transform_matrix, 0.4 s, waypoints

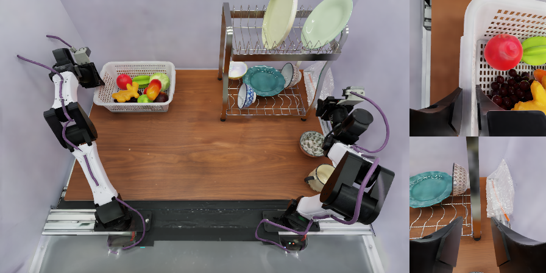R 405 -455 208, 100 -6 -5, -6 -100 3, 43. L 588 492 103, 71 -12 -69, 4 -98 21, 15. Camera -115 13 857, 49 0 -87, 0 -100 0
right matrix: 0.048 -0.057 0.997 0.405 0.024 -0.998 -0.058 -0.455 0.999 0.027 -0.046 0.208; gripper: 0.043
left matrix: 0.698 0.042 0.715 0.588 0.178 -0.977 -0.117 0.492 0.693 0.209 -0.690 0.103; gripper: 0.015

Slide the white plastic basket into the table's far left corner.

right matrix: 0.047 -0.057 0.997 0.405 0.025 -0.998 -0.058 -0.455 0.999 0.028 -0.046 0.208
left matrix: 0.686 0.031 0.727 0.590 0.162 -0.981 -0.111 0.493 0.709 0.194 -0.678 0.108; gripper: 0.000
